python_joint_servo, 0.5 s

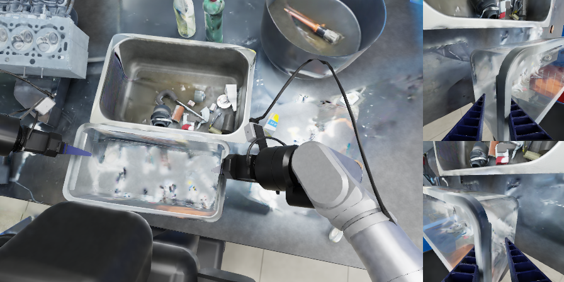R joints -6 -133 3 -124 10 -52 85, 264 -167 231, 5 63 -77, 9 -77 -63, 36. L joints 82 101 95 -128 144 62 69, 248 191 232, 9 -63 -77, -4 -78 63, 32. Camera 182 -169 874, 24 6 -97, 17 -98 -2
right.servo_j([-0.108, -2.323, 0.059, -2.161, 0.172, -0.915, 1.482])
right.gripper.move(0.036)
left.servo_j([1.424, 1.770, 1.666, -2.239, 2.509, 1.078, 1.208])
left.gripper.move(0.032)

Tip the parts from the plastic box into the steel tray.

right.servo_j([-0.007, -2.307, 0.039, -2.205, 0.183, -0.863, 1.464])
right.gripper.move(0.000)
left.servo_j([1.472, 1.769, 1.602, -2.291, 2.491, 1.002, 1.230])
left.gripper.move(0.000)
